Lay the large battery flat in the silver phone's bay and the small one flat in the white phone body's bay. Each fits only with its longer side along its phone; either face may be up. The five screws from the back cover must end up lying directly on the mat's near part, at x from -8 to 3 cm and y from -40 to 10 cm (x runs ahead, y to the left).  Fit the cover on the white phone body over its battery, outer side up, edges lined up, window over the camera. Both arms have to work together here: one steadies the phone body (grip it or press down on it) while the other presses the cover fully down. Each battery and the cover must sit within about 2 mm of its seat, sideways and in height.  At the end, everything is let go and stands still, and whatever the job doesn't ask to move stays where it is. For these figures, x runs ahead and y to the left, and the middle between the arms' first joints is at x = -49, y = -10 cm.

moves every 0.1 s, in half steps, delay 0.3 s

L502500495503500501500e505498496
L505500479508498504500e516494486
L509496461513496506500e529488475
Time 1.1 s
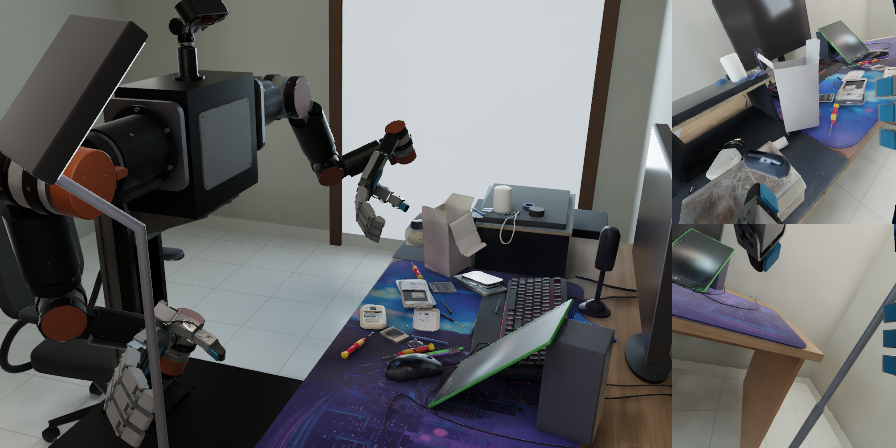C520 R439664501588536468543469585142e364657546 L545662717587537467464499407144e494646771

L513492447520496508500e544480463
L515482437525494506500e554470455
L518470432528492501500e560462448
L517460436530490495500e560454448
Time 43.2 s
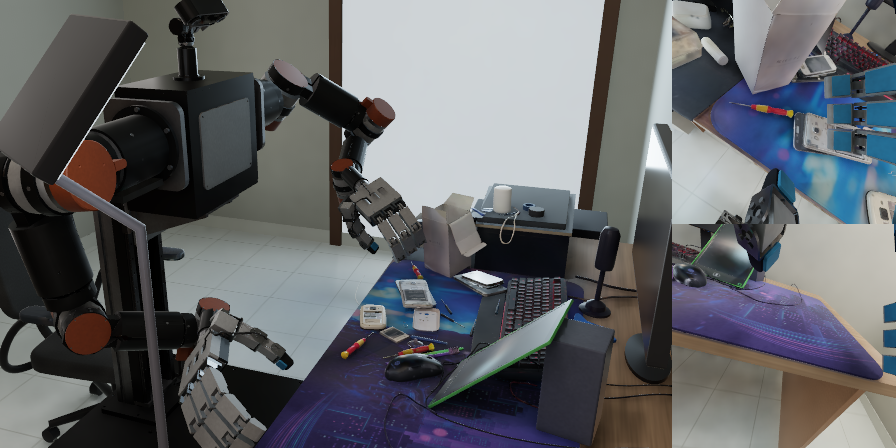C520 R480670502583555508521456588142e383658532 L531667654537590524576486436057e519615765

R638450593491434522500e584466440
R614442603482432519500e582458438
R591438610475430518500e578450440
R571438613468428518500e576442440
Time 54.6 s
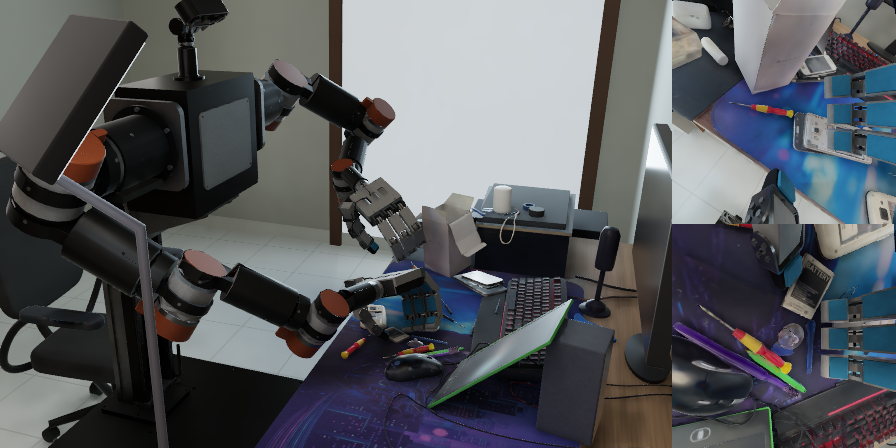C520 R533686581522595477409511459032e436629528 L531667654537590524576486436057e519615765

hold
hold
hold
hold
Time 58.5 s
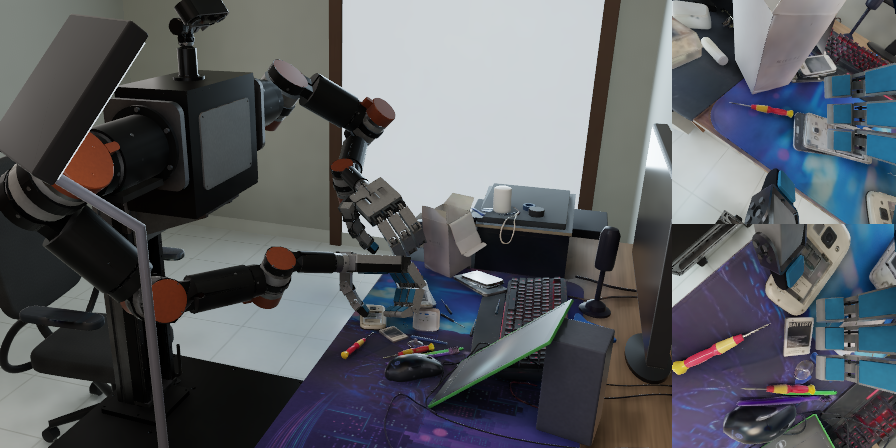C520 R523682595503595468401508514028e413648545 L531667654537590524576486436057e519615765

R498504505
R498502505498504501500e510496488
R497500503e512494485
R499500503497502499500
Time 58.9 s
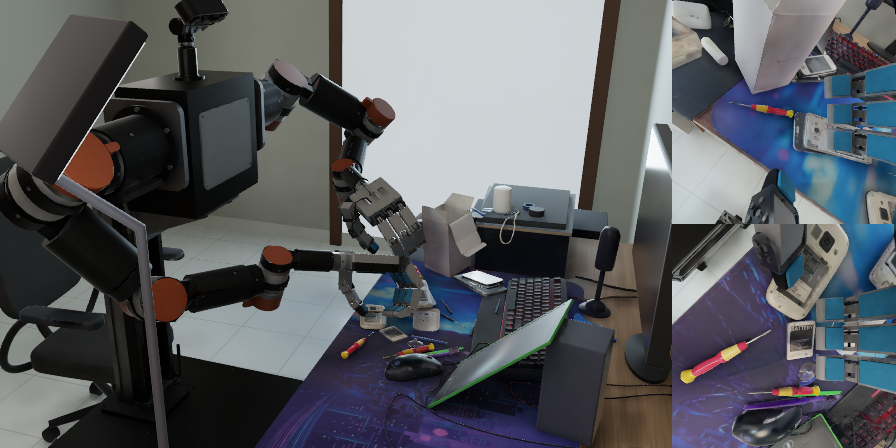C520 R523683596502595469402508518028e414648545 L531667654537590524576486436057e519615765

R497502503500504500500
R495502504500504500500e512494487
R498502505500504500500e517492481
R499502503497504499500
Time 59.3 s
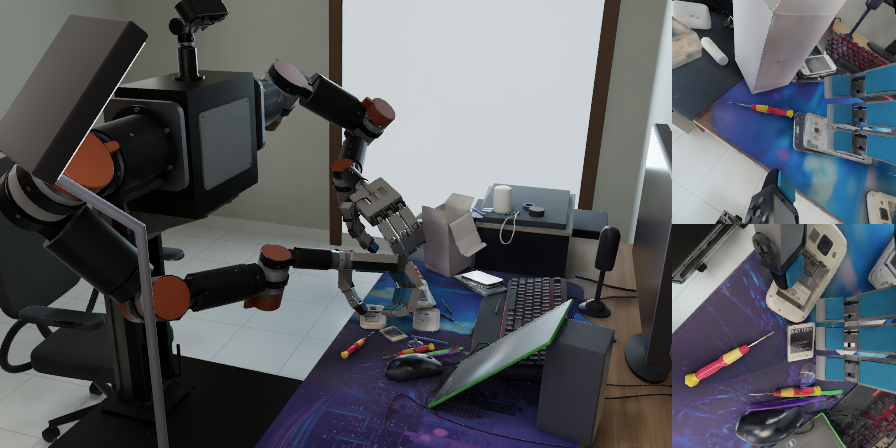C520 R522683596501595468403508521028e415647543 L531667654537590524576486436057e519615765

R497502503
R498502505500504500500e513492489
R497502503e519490487
hold
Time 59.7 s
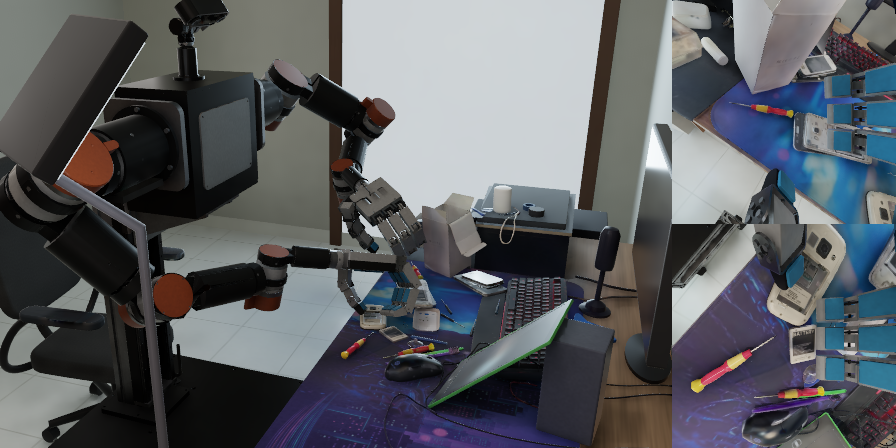C520 R521683597500595468403509524028e417646542 L531667654537590524576486436057e519615765

hold
hold
hold
R507498491500490500500
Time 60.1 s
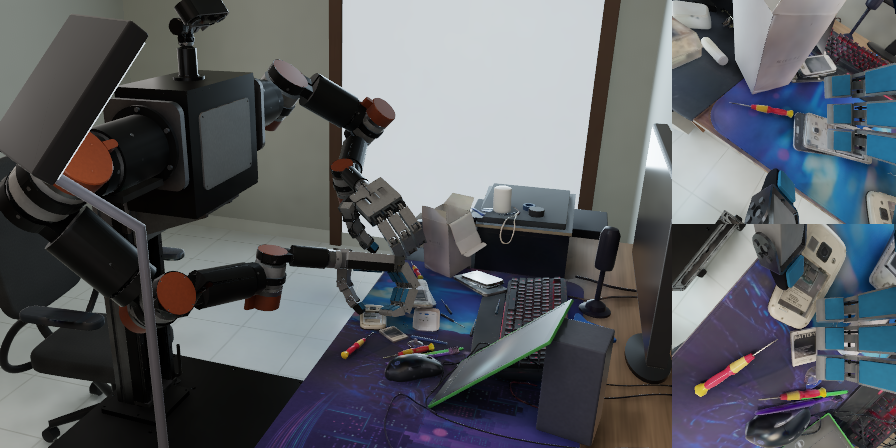C520 R521683598500595468404509526028e419645539 L531667654537590524576486436057e519615765

R514496480502480499500
R515496476502480499500
R515498476502478499507e522482443
R516498475502476499507e516486451
R518500468497480499500
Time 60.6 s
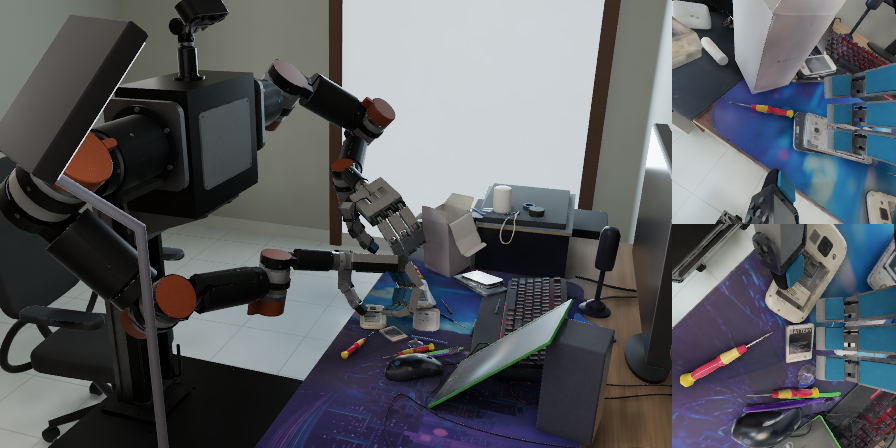C520 R523682595504595469401508514028e420644534 L531667654537590524576486436057e519615765

R515500476502482499500
R512502481504482501500
R510500488507486502500
R509498488503488501500
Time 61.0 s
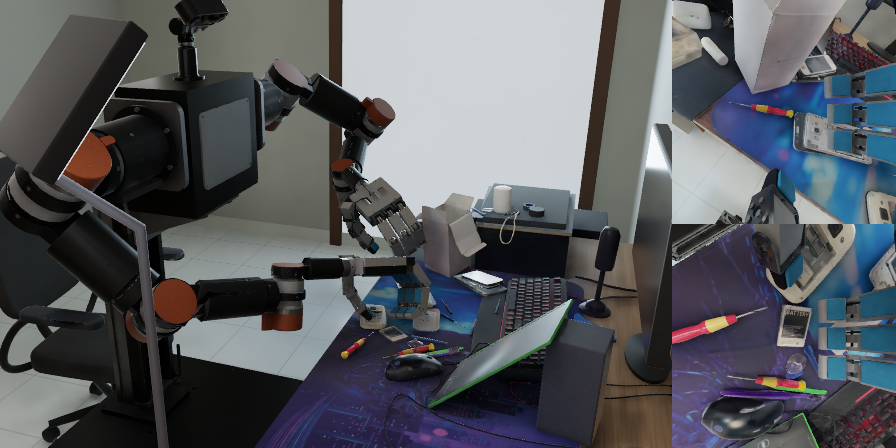C520 R527682590511595470401510496033e422644529 L531667654537590524576486436057e519615765

R509500488503488501511
R510500486502488499511
R509498490502490499505
R507500491500490500500e518484485
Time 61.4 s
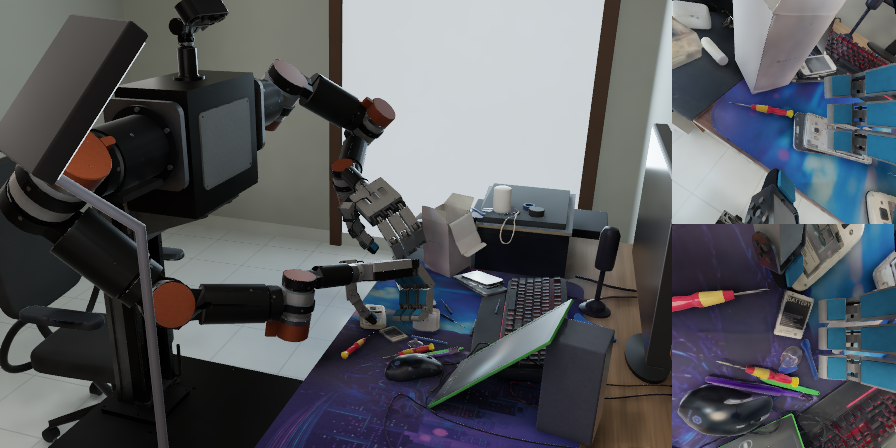C520 R528683587513596474401509485039e422644532 L531667654537590524576486436057e519615765

R507500491502490499500e517484483
R505502490500490500500
R504500494
R504500494500496500500
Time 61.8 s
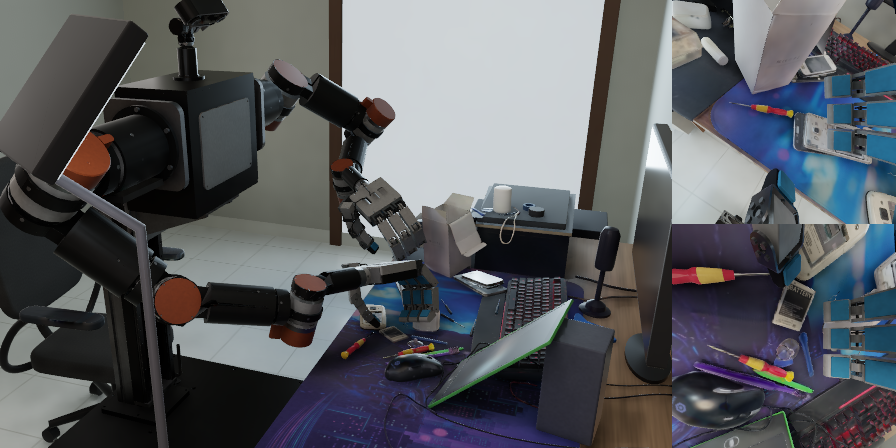C520 R530682585515596476403510477044e425642531 L531667654537590524576486436057e519615765

R502502495502494499500
R504502494500494500500
R505502496
R503502497500496500500
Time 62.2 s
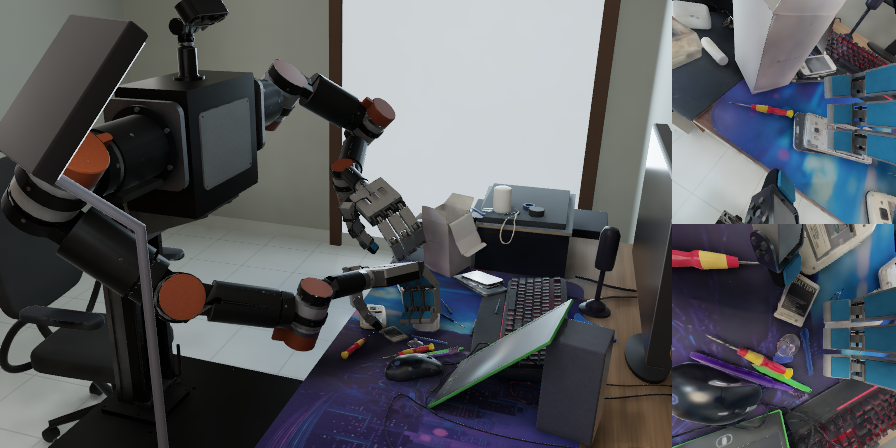C520 R531683584516596477404510473044e427639530 L531667654537590524576486436057e519615765

R501502497
R503500497502496499500
R503500497
R503502497501496502500
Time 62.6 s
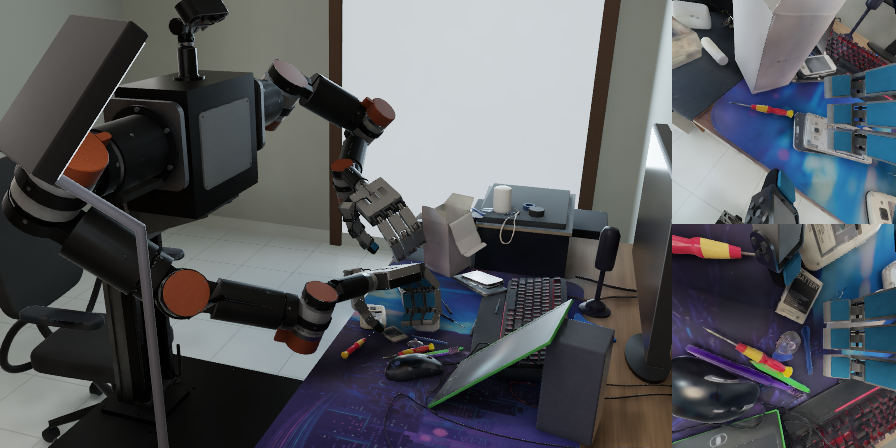C520 R531683583517596478405510470044e429638530 L531667654537590524576486436057e519615765

R503502497e511486494
R503500497500498500500
R501504496500496500500
R502502495500496500500
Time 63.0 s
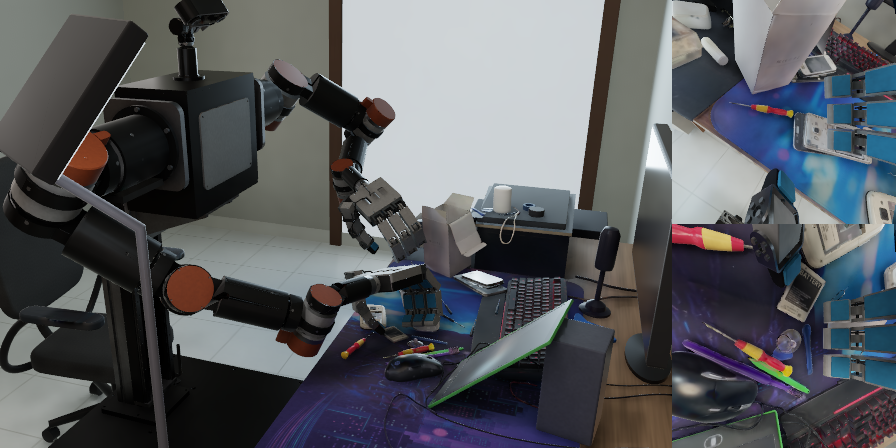C520 R532683582517596480406510467044e431636531 L531667654537590524576486436057e519615765

R503502497500496500500
R503502497
hold
hold
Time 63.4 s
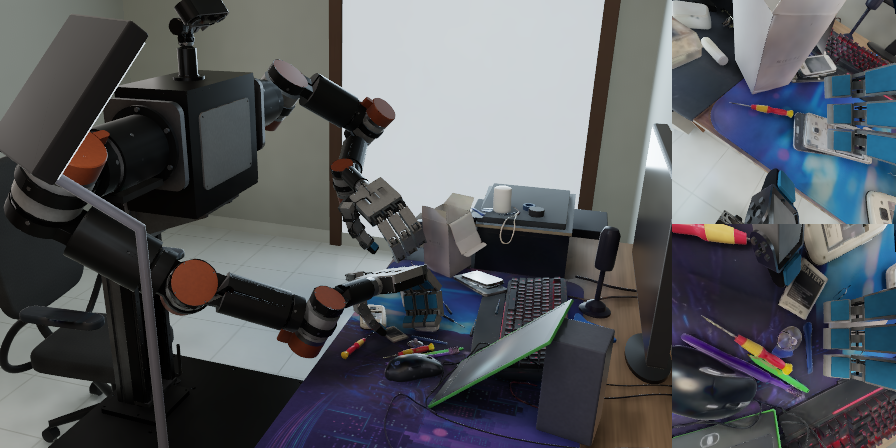C520 R532684581518596480407510464044e433634531 L531667654537590524576486436057e519615765

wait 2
Re504490488
Re507484472
R496508499e510480456
R494512494e516472443
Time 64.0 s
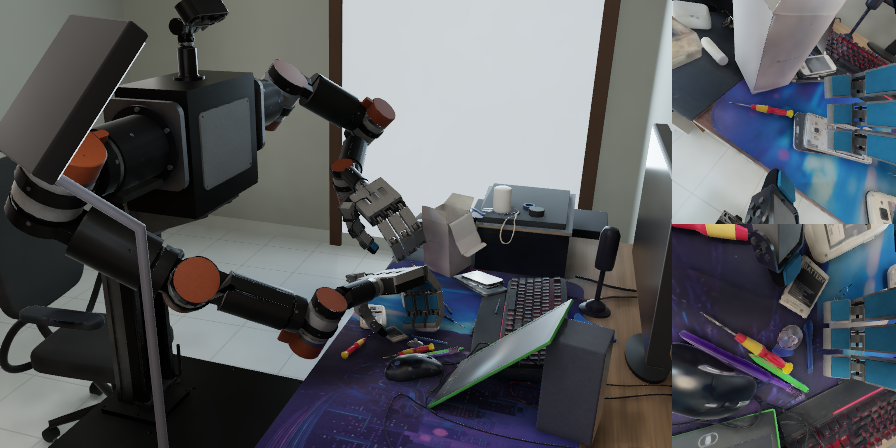C520 R533683581518597481407511465044e434632529 L531667654537590524576486436057e519615765

R492522484494496500500e516468443
R489526483494498502500
R491526480495500504500
R499518473491500499500
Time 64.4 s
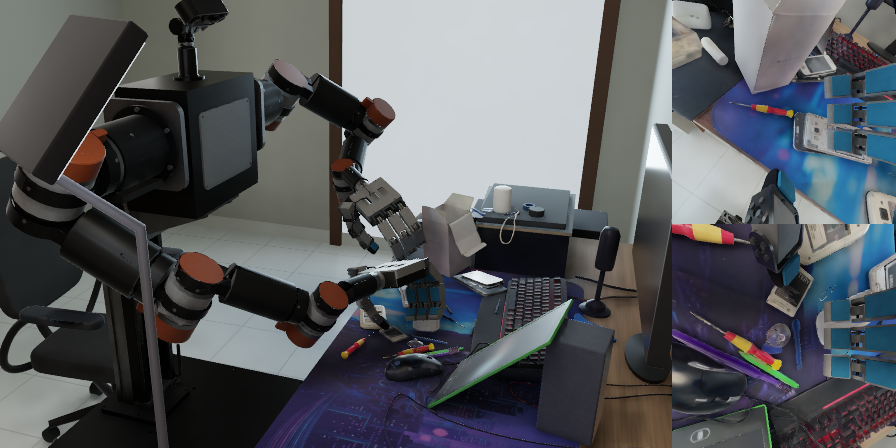C520 R534681584520597483408512464045e436628523 L531667654537590524576486436057e519615765

R495520481491500499500
R495512487
R497510492
R499506496
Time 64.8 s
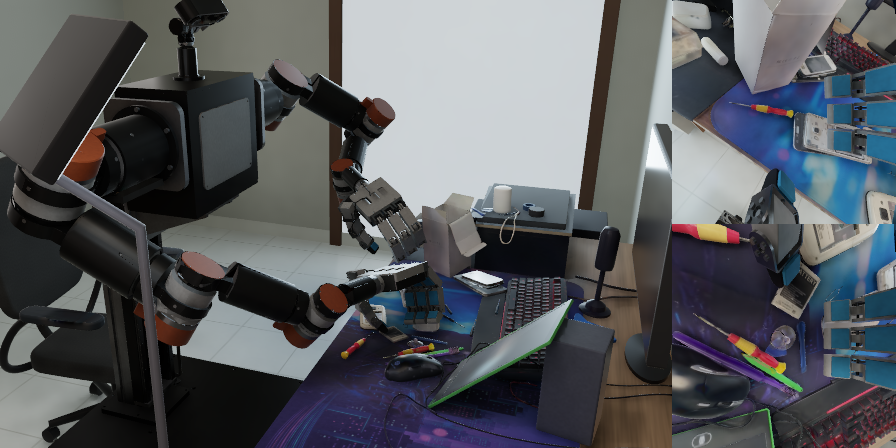C520 R533683582519596481407511464045e437627521 L531667654537590524576486436057e519615765

R499504498
hold
hold
hold
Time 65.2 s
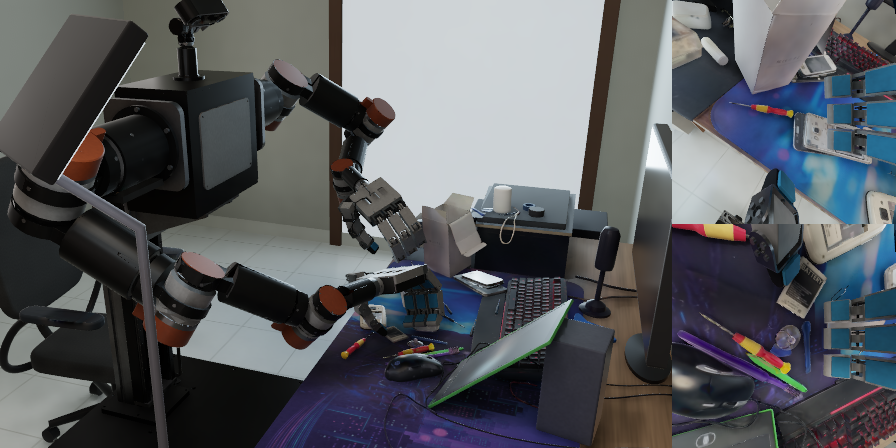C520 R533684581518596480407510464045e437626520 L531667654537590524576486436057e519615765

R500502500500500500493
R500504500500500500493
R500504500
R500506500
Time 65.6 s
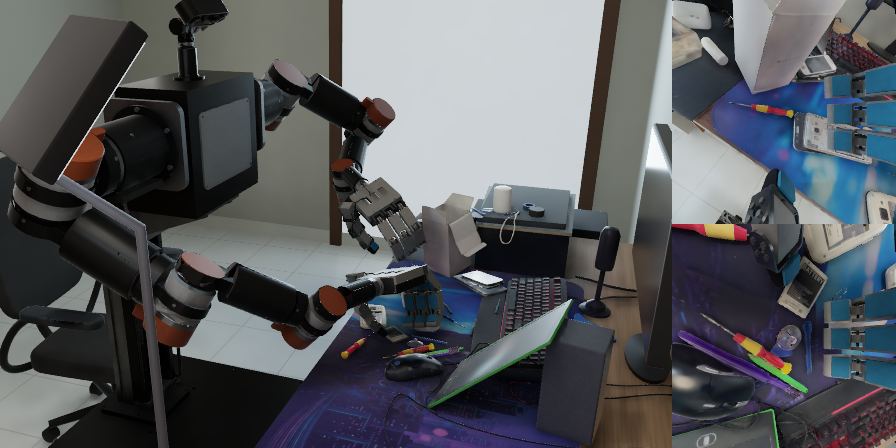C520 R533684581518596480407510464039e437626520 L531667654537590524576486436057e519615765

R498504501
R498504501
R500504500e497508516
R500506500e496510518
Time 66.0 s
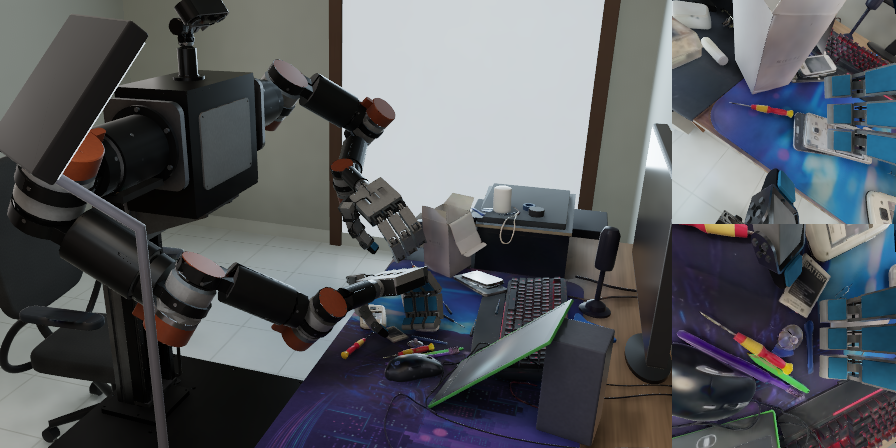C520 R533685581518596480407510464036e437627521 L531667654537590524576486436057e519615765

hold
R501504502
R499504503
R498504501
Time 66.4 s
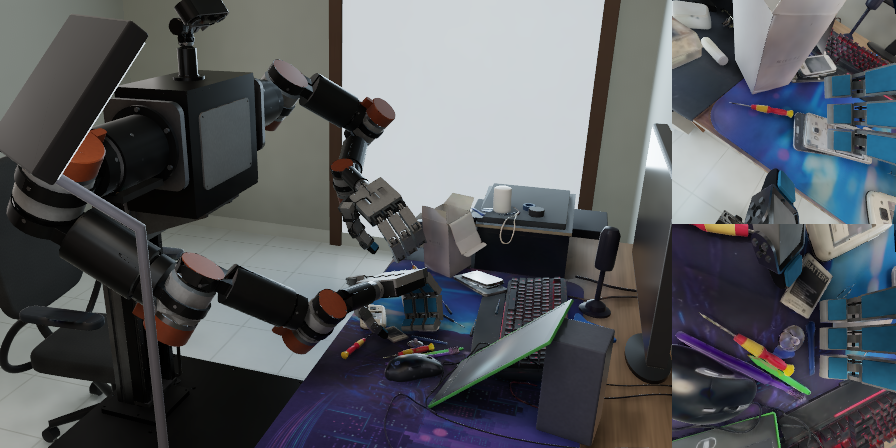C520 R533686581518596480407510464036e436628523 L531667654537590524576486436057e519615765

hold
R500504500
hold
hold
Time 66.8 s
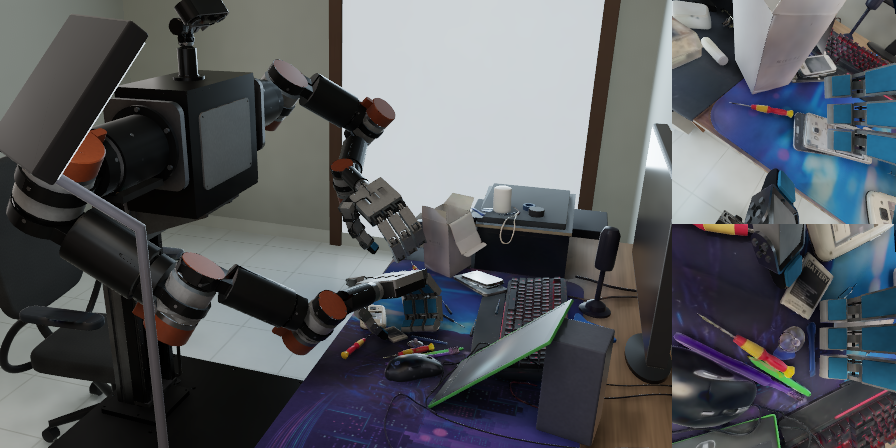C520 R533686581518596480407510464036e436628524 L531667654537590524576486436057e519615765

hold
hold
hold
hold
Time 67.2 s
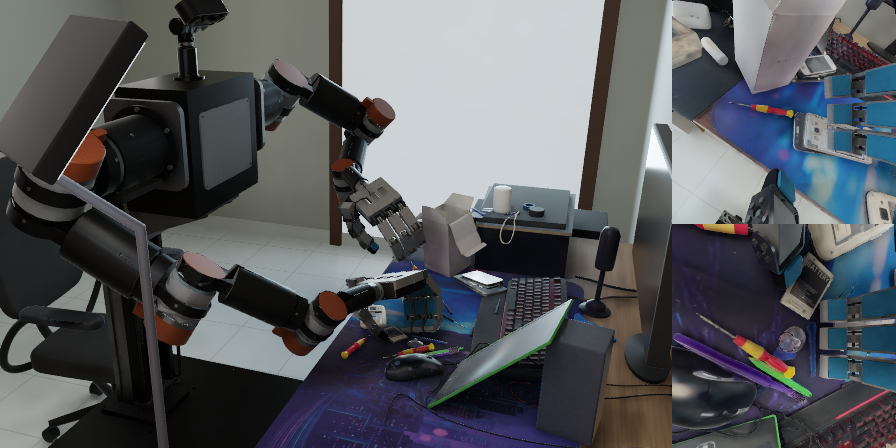C520 R533687581518596481407510464036e436628524 L531667654537590524576486436057e519615765

R500500500500500500493
R500500500500500500494
hold
hold
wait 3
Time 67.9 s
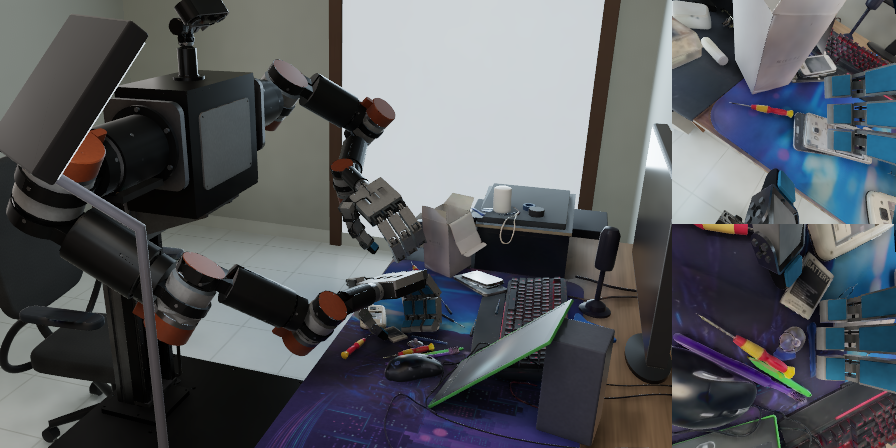C520 R533687581518596480407510464032e436628525 L531667654537590524576486436057e519615765

hold
hold
hold
R500502500499500503500
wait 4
R500500500501500497500
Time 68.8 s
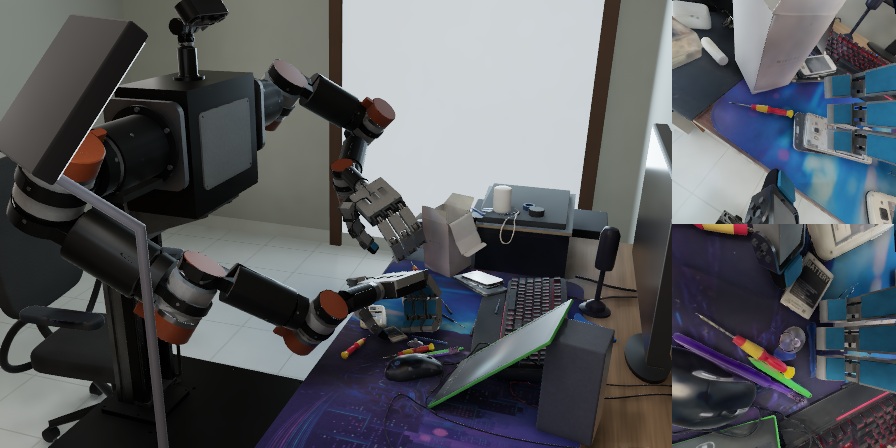C520 R533687581517597480407509464032e436628525 L531667654537590524576486436057e519615765

R500500500502500493500
hold
hold
hold
hold
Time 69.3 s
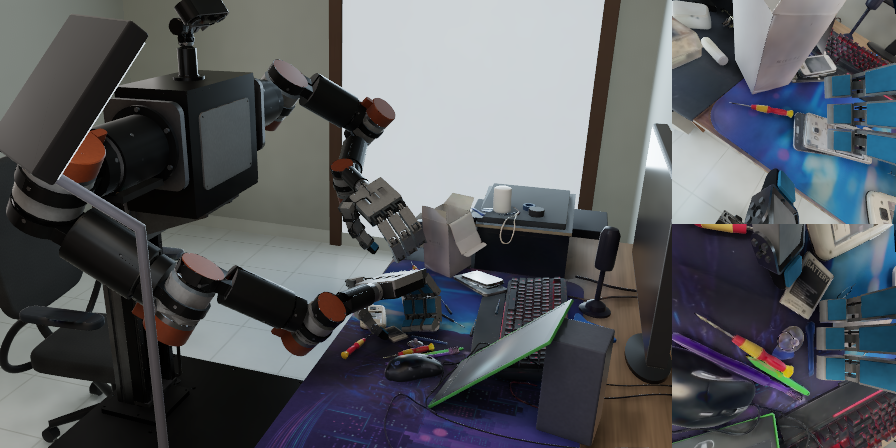C520 R533687581520596481407512464032e436629524 L531667654537590524576486436057e519615765

R499502498499500503500
R500502500499500504500
R500494500
R500486500
R500482500
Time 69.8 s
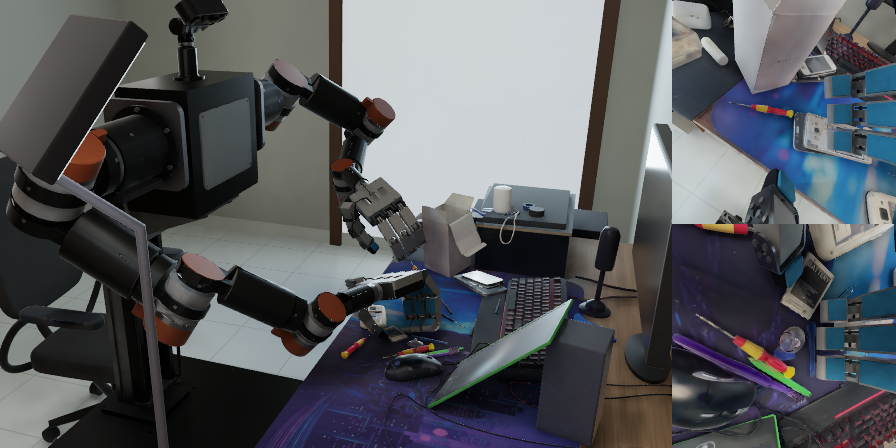C520 R533687581518596481407510464032e436629524 L531667654537590524576486436057e519615765

R500482500
R495488508496510499500
R487494517491522499500
R487494517497516499500
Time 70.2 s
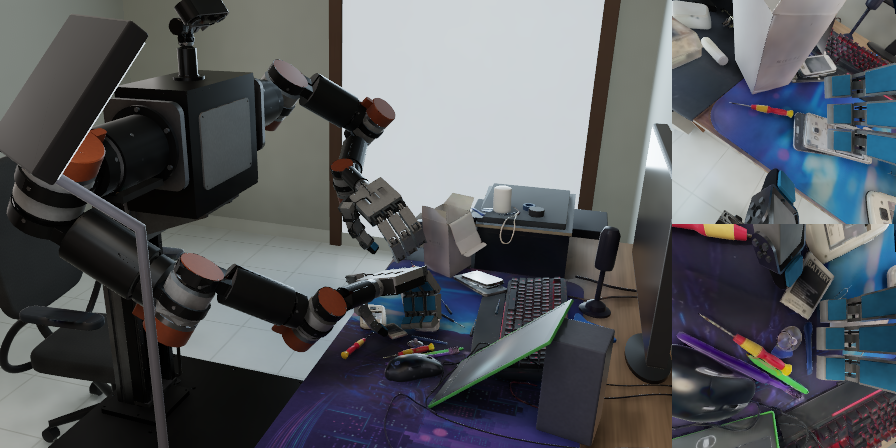C520 R532684581518596481407510464032e435629520 L531667654537590524576486436057e519615765

R486496520500516500500e466542519
R485498523496522499500e459552538
R489498521500514500500
R489498521503514501500
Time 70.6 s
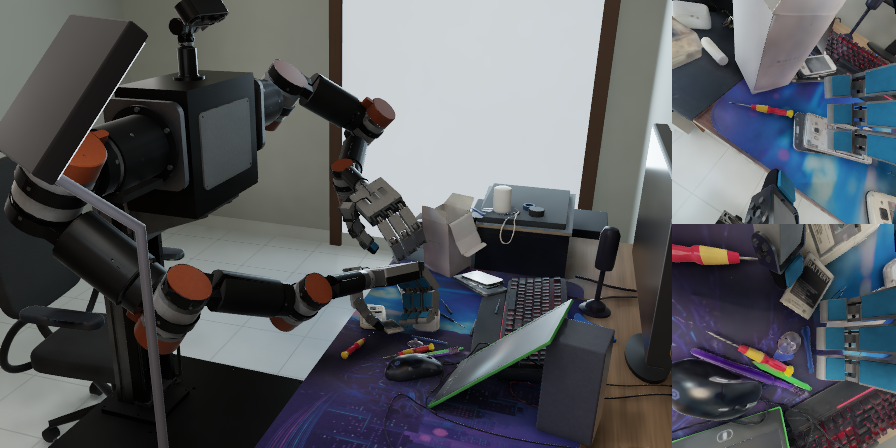C520 R530683584516595472403509477032e430634519 L531667654537590524576486436057e519615765

R484498521498520501500
R485498523500514500500
R489500521504512501500
R488502519503516501500
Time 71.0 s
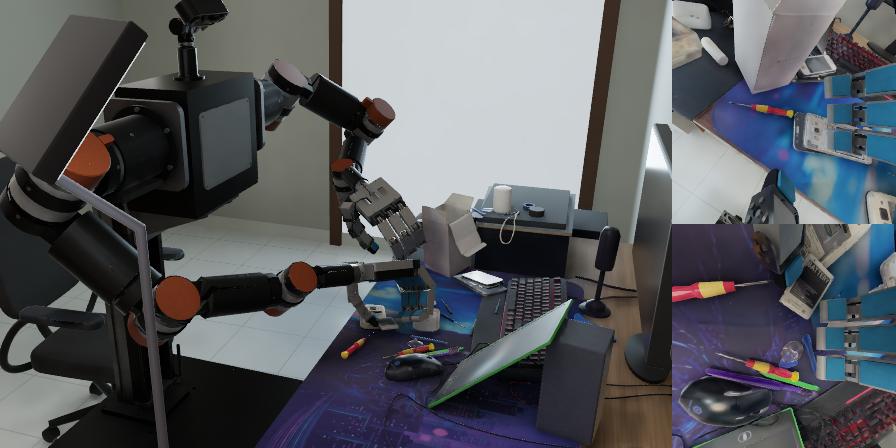C520 R528683588512594468401509491032e422642528 L531667654537590524576486436057e519615765

R486500520502514499500
R488500519504512499500e476512539
R489504517504512501500e481508528
R491504512502510499500
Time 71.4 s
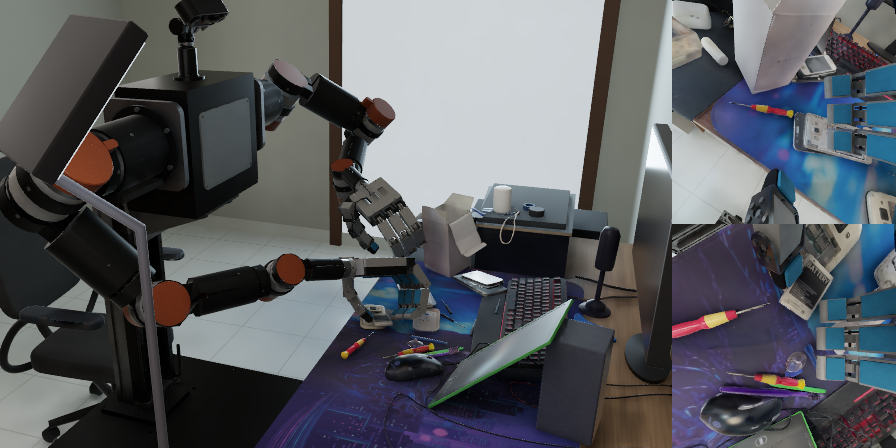C520 R525682592509594468401510501032e416648539 L531667654537590524576486436057e519615765

R492502513504508499500
R495502504
R497502503499504498500
R495502508502508499500
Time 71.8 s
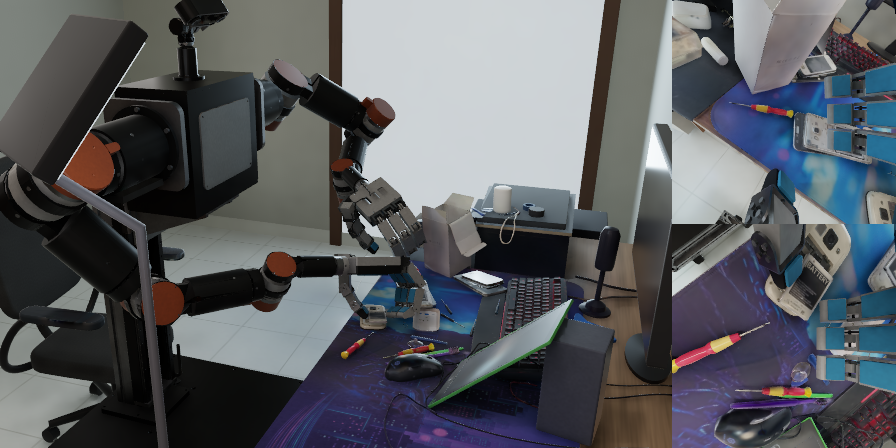C520 R523683595507596471401510510032e412649544 L531667654537590524576486436057e519615765

R494502506502506499500
R495502508504504499500
R496502506502506499500
R495502504499506498500
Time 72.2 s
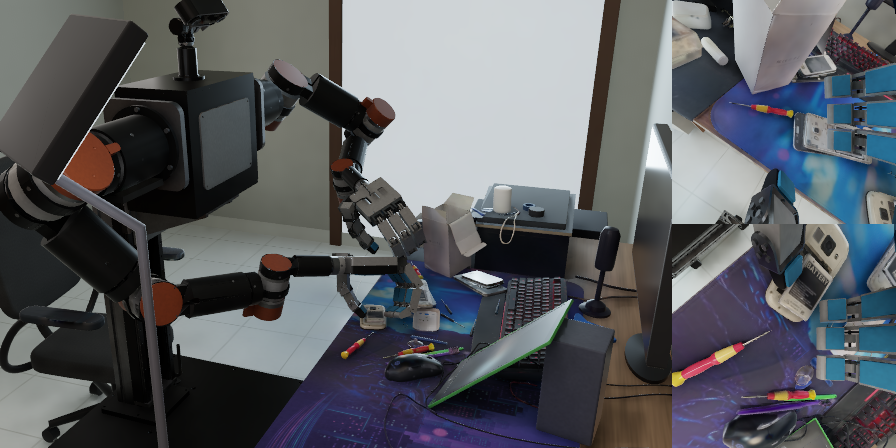C520 R522683596507596472402511514032e411650545 L531667654537590524576486436057e519615765

R496500506501504497500e505498485
R499500503e513496476
R500502500
R500504500
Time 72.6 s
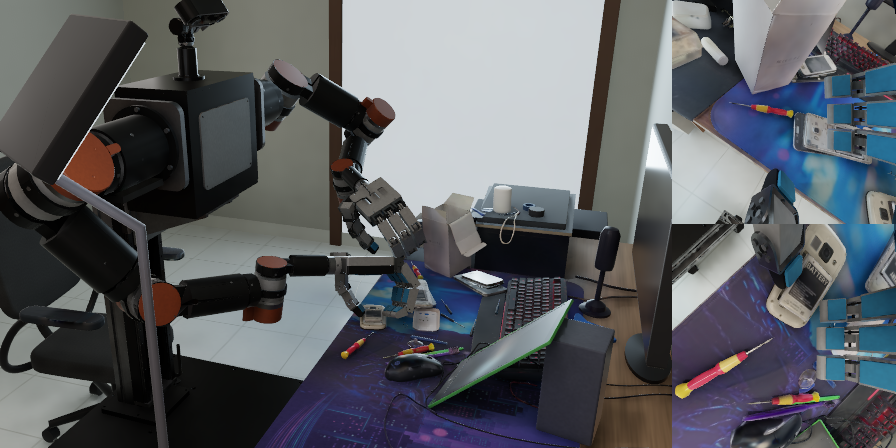C520 R521683598506596474402511519032e410650545 L531667654537590524576486436057e519615765

R500502500500500500516
R500498500500500500516e516492475
R500490500500500500507e521492469
R503482497
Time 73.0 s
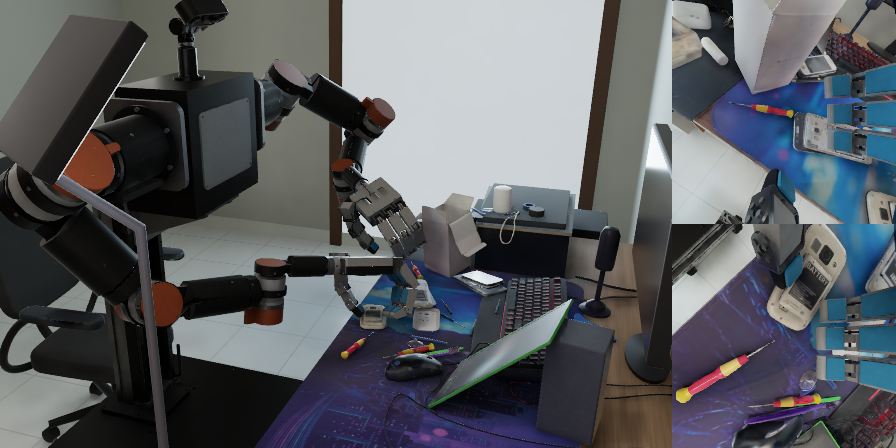C520 R521684598507596473402512518039e412649541 L531667654537590524576486436057e519615765

R500490500
hold
hold
hold
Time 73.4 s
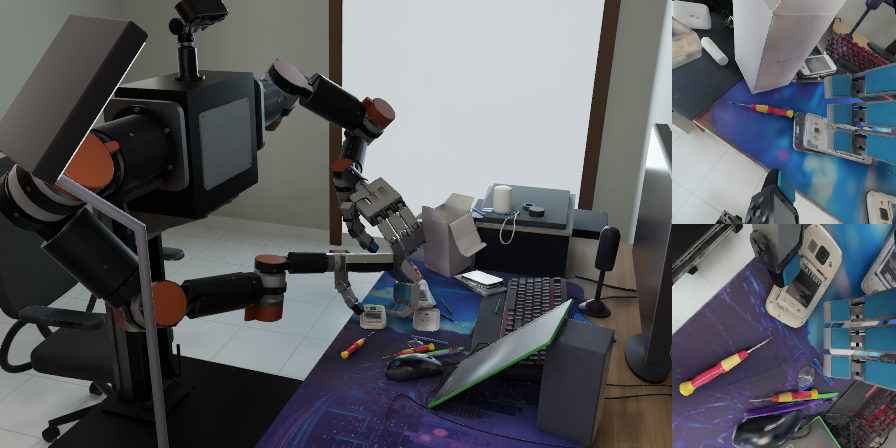C520 R521681598507596473402512518044e414648539 L531667654537590524576486436057e519615765

R507498491505498496514
R514496480508498493514
R517498470507500491507
R516498473507498491500e524484442
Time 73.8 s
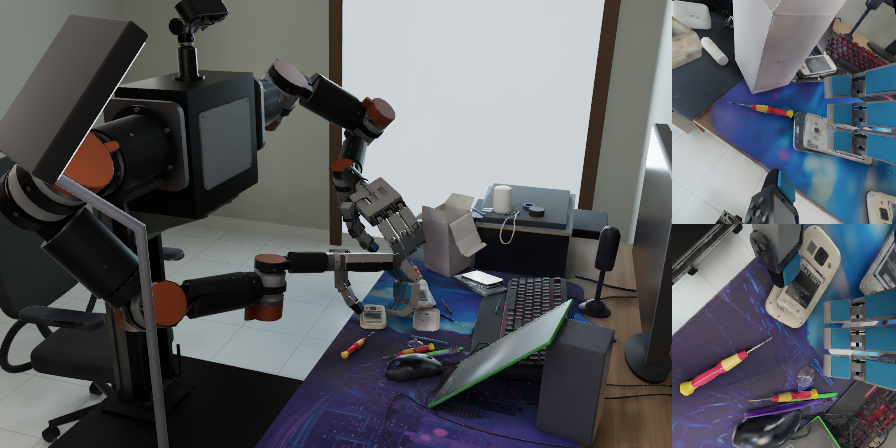C520 R521681598508597476402513518052e415648536 L531667654537590524576486436057e519615765

R516498473505498492500e528478441
R510498481
R509500484502500495500
R512500485506498494500
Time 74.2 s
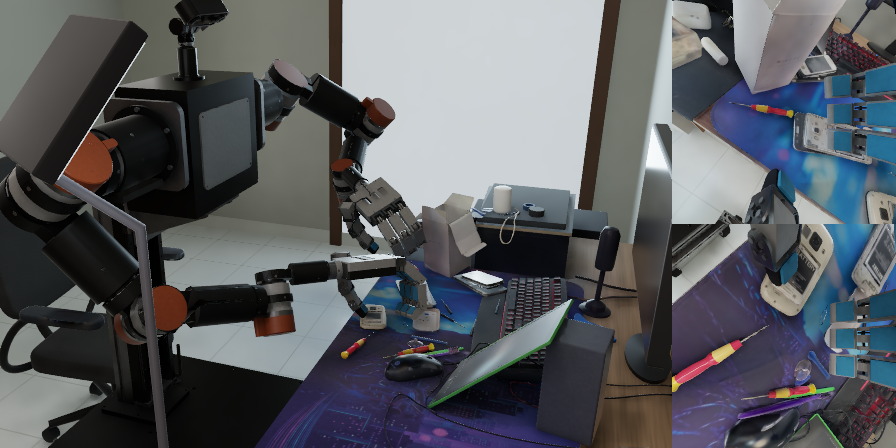C520 R525680593514598483403517518058e417646528 L531667654537590524576486436057e519615765

R513500478504498492500
R512500481504500492500
R511500483502500495500
R508500487502500495500
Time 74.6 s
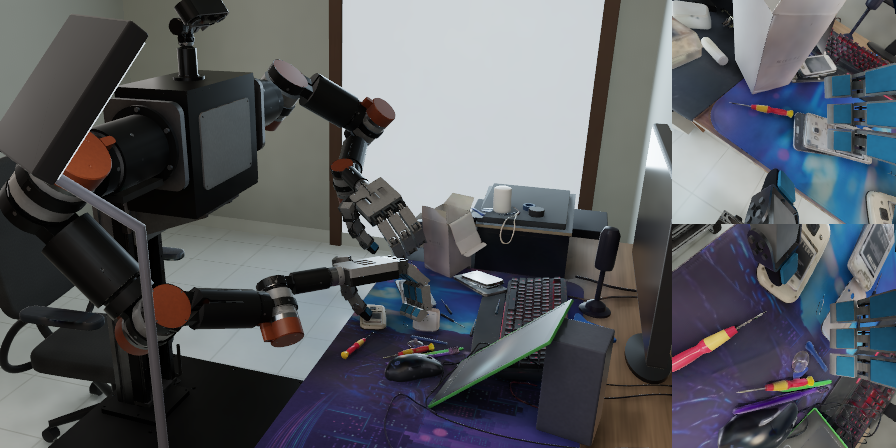C520 R527680590518597487404521518058e420643521 L531667654537590524576486436057e519615765

R504506494
R500512500
R500510500
R500506500e508492497
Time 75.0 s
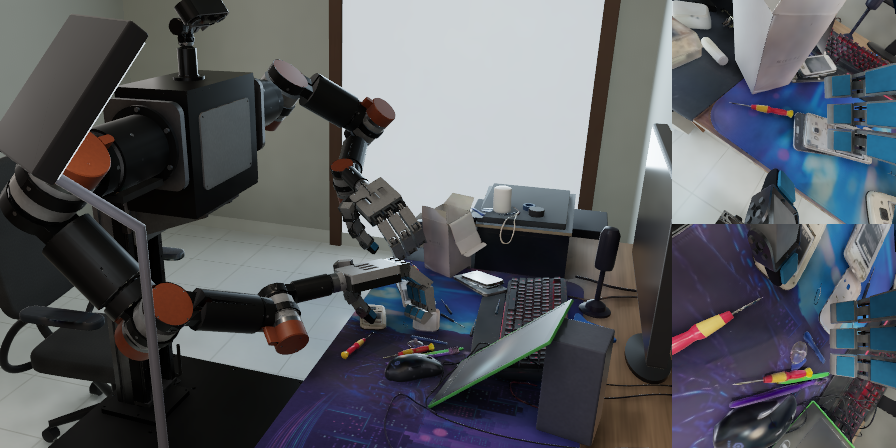C520 R529681587522597489405524519058e422641519 L531667654537590524576486436057e519615765

R499502504
R501502508
R501500508
R501500508
